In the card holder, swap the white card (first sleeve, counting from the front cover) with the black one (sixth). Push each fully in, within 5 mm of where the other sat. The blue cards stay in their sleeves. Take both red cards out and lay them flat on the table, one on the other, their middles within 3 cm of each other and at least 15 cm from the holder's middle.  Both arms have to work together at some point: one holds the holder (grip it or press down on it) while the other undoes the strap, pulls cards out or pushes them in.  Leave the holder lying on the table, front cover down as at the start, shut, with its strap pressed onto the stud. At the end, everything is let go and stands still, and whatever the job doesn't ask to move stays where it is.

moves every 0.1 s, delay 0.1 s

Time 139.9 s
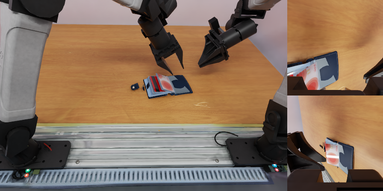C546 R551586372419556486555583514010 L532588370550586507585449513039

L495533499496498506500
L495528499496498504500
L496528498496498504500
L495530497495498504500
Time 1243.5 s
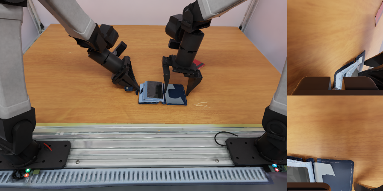C546 R532602355485599492599515505075 L499603361574567492568427504000

R489476510505499517500 L503504504
R491475507505499518500 L503504504
R492477505505498518500 L503504504
R492478503505497518500 L503504504
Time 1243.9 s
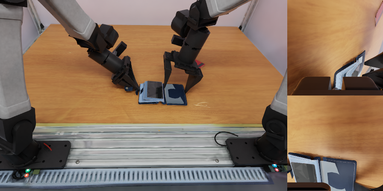C546 R531599356473596494596527503075 L499603361574567492568427504000

R492477503504497518500 L503505504
R492476503504497518500 L503505504
R492476504505497518500 L503504504
R493476504505497518500 L503504504
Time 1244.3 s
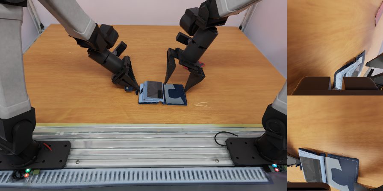C546 R530597356460591494592540502075 L499603361574567492568427504000

R493479503505497514500 L503504504
R493483503505497510500 L503504504
R493485503506498507500 L503504504
R495487504506498506500 L503504504
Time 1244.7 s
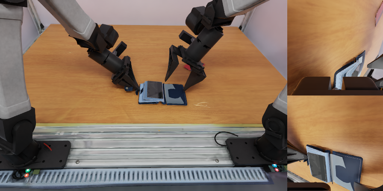C546 R530595356451587493587549502075 L499603361574567492568427504000

R495487505506498505500 L504504504
R496487505506498505500 L503505504
R497489505505499504500 L503504504
R498493503503499502500 L503504504
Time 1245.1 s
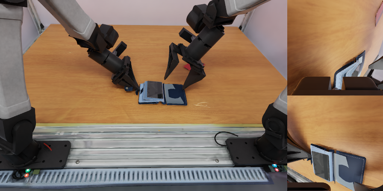C546 R529593357448586495585552504075 L499603361574567492568427504000

R499498502 L503505504
L503504504
L503504504
L503504504
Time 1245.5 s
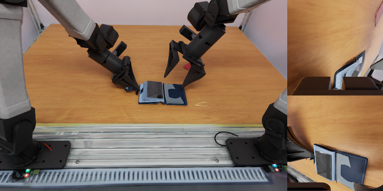C546 R529592357447585496585553506075 L499603361574567492568427504000

L503504504
L503504504
L503504504
R502503501500500496500 L503504504
R505506501500500492500 L504504504
R507509502500501488500 L503504504
R508511503501501485500 L503504504
R507513503500500484500 L503504504
R508514502500501483500 L503504504
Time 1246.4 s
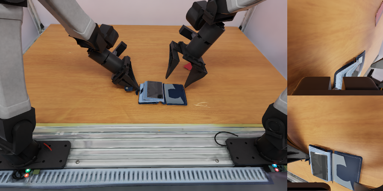C546 R531593357455589497589545506075 L499603361574567492568427504000

R509515503500501483500 L503504504
R510514503500502483500 L503504504
R507514503500502485500 L503505504
R504514503500502487500 L503504504
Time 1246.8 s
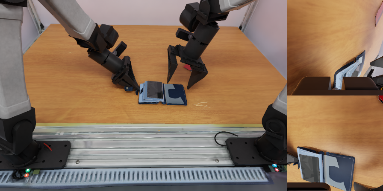C546 R533595357469595497595532507075 L499603361574567492568427504000

R502514502499502489500 L503504504
R501513501499502490500 L504504504
R501513501499502490500 L504504504
R501512501499502490500 L503504504
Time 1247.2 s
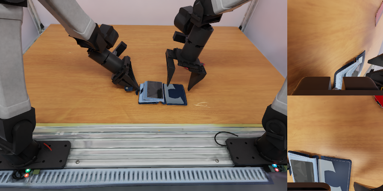C546 R533598357477597497597523508075 L499603361574567492568427504000

R501509501499502492500 L503504504
R501507501499502494500 L503505504
R500506501500502496500 L504504504
R500508500499502497500 L503504504
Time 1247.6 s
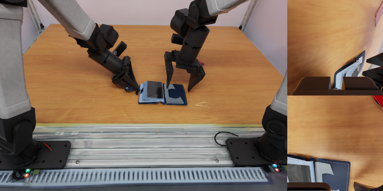C546 R534600358482598497598518507075 L499603361574567492568427504000

R499509499499501497500 L503504504
R499511499499501497500 L503504504
R499512499499501497500 L503505504
R500512499499501497500 L503504504
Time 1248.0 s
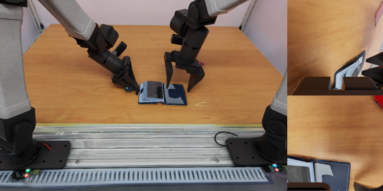C546 R533600358482598497598518507075 L499603361574567492568427504000

R501511498499502497500 L503504504
R501510497499502497500 L503505504
R502509496498501497500 L503505504
R502509495498501497500 L503504504
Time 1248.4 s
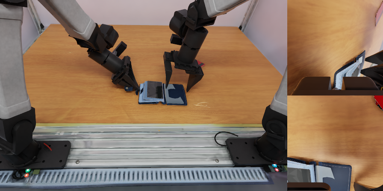C546 R533601359482598498598518507075 L499603361574567492568427504000

R502509495498501497500 L503504504
R502508495498501497500 L504504504
R502506495498501497500 L504504504
R502504496 L503504504
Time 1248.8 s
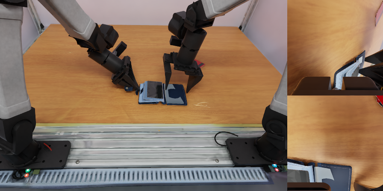C546 R533602358483599497598517506075 L499603361574567492568427504000

R502503497 L503504504
R502503497 L503504504
R502503497 L503504504
R502503497 L503504504
R502503497 L503504504
R502503497 L503504504
R501503497 L503504504
R502503497 L503504504
R501503497 L503505504
R501502497 L503504504
R501501497499500502500 L504504504
R501500497499500504500 L503504504
R501499497499500505500 L503505504
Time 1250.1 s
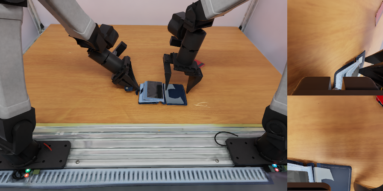C546 R533602358484599498599516506075 L499603361574567492568427504000

R501499497499499507500 L503504504
R500498496498499508500 L503504504
R500497496498499509500 L503504504
R499498496498498507500 L504504504
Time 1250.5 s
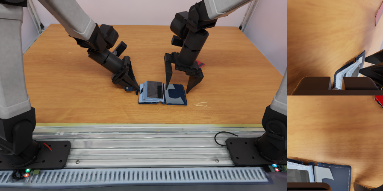C546 R533602358480598498598520505075 L499603361574567492568427505000

R499498496499498505500 L503504504
R498499496499498504500 L503504504
R496499496499498504500 L503504504
R495499497499498504500 L503504504
R493499497499498504500 L503504504
R492499497499499504500 L504504504
R490499497499499503500 L503504504
R488499497499498503500 L503504504
R487498498499498504500 L503504504
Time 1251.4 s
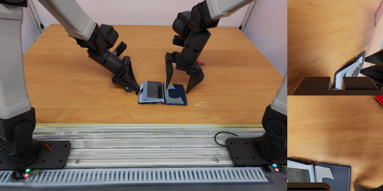C546 R533602358478597498597522505075 L499603361574567492568427505000

R487498498499499504500 L503504504
R487498498498499504500 L503504504
R487496498498499505500 L503504504
R487494498498499506500 L503504504
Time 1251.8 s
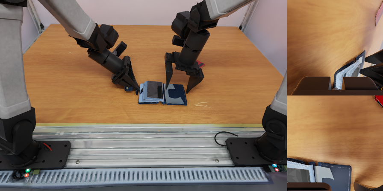C546 R533602358479598499598521505075 L499603361574567492568427505000

R487493498498499507500 L503504504
R487491498498499507500 L503505504
R486489498498499507500 L503504504
R486487498498499508500 L503504504
R486485498498499509500 L503504504
R486483498498499509500 L503505504
R486484498498499509500 L503504504
R485484499499499509500 L503504504
R487485501500499508500 L503504504
R490486504501499506500 L503504504
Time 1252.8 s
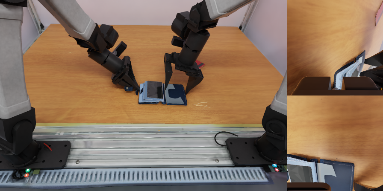C546 R532601357476597496597524505075 L499603361574567492568427505000

R492486505502499505500 L503504504
R493487506503500504500 L503504504
R494488508504500504500 L503504504
R495489508504500503500 L503504504
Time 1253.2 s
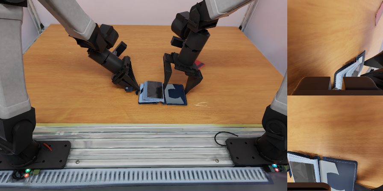C546 R531601356474596494596527505075 L499603361574567492568427505000

R496490507504500502500 L503504504
R498493506503500501500 L504504504
R500497503 L503505504
L503504504
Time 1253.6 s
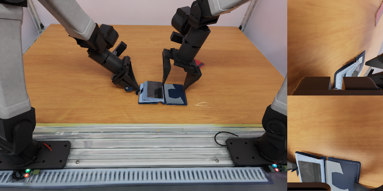C546 R529598357471596497596529506075 L499603361574567492568427505000

L503504504
L504504504
L503504504
L503504504
R505502500500500497500 L503504504
R509504500500500494500 L504504504
R512505501500500491500 L503504504
R513506502501500490500 L503505504
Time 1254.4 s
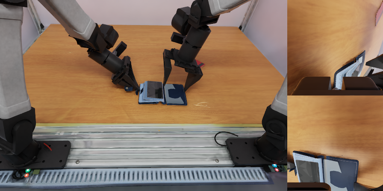C546 R531598357474596496596526505075 L499603361574567492568427505000

R509508503501500491500 L504504504
R505511502501499492500 L503504504
R502512501500499493500 L503504504
R501514500499499493500 L503504504
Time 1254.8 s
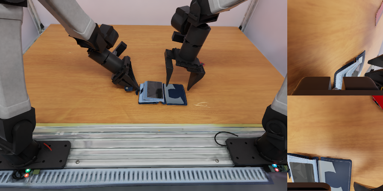C546 R533598358480598498598520506075 L499603361574567492568427505000

R502514499498500494500 L503504504
R503513498497500495500 L503504504
R502513498497501496500 L503504504
R501515498497501496500 L503504504
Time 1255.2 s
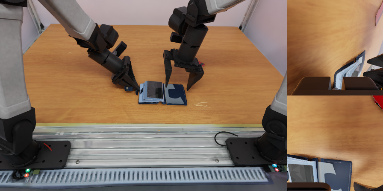C546 R533599358483599498598517507075 L499603361574567492568427505000

R501516498498500497500 L503504504
R500516498498500497500 L503504504
R500515498498500497500 L503504504
R501515497497500497500 L504504504
